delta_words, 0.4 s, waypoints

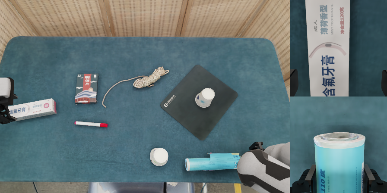R 412 804 33, 0 100 0, 3 0 -100, 41. L -516 745 234, 0 100 -1, 19 -1 -98, 85. Camera 857, 0 93 36, 100 0 0

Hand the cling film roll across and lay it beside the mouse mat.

R down 16 tipaway 0 close 40 L left 12 down 4 away 4 tipaway 0 close 1
